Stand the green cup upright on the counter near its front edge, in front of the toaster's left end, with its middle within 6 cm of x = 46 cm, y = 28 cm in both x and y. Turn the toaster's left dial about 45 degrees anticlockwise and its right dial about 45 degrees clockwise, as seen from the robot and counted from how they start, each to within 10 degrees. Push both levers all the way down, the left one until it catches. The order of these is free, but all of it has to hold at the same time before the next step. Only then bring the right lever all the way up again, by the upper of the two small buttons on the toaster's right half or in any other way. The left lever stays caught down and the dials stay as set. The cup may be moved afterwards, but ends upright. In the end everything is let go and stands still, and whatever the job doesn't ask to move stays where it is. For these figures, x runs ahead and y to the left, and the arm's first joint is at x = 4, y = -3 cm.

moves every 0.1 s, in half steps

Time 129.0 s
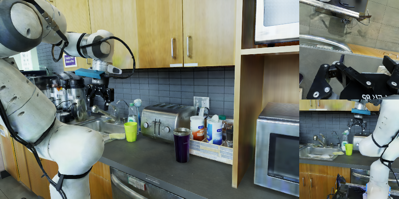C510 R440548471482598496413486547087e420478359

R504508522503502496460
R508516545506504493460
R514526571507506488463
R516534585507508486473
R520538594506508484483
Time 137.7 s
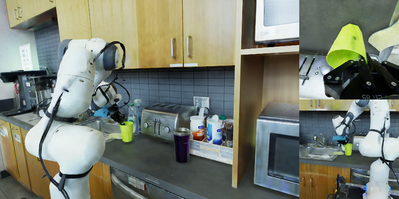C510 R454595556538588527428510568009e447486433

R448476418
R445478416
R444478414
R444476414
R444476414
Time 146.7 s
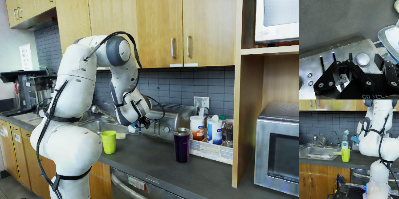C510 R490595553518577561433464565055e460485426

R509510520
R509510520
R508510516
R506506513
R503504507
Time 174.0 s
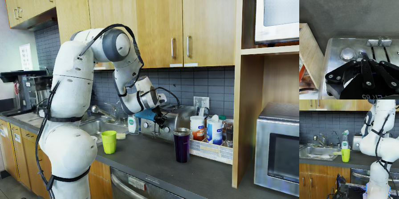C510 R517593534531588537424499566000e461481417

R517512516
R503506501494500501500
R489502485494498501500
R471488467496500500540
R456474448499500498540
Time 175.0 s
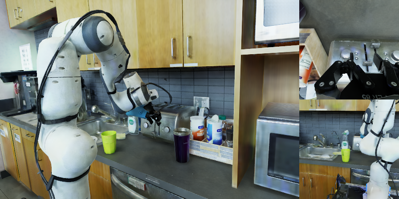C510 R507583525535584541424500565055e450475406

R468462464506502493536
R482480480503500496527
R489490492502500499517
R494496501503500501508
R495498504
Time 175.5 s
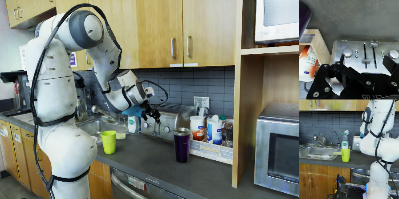C510 R504580521537583542424501565087e444473401

R495498504
R497498504
hold
hold
hold
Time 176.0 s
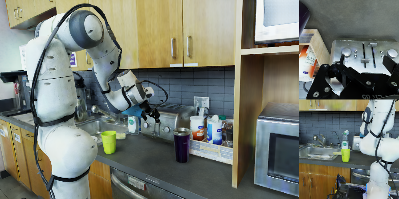C510 R503580521537582543424500565087e444473401

hold
hold
hold
hold
hold
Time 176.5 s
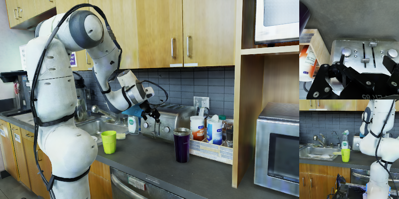C510 R504580521537582543424500565087e444473401

hold
hold
hold
hold
hold
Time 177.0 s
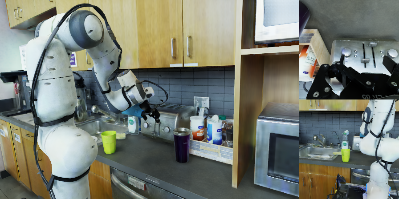C510 R504580521537582543424500565087e444473401

hold
hold
hold
hold
hold
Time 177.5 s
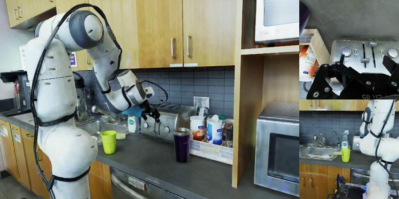C510 R504580521537582543424500565087e444473401

done
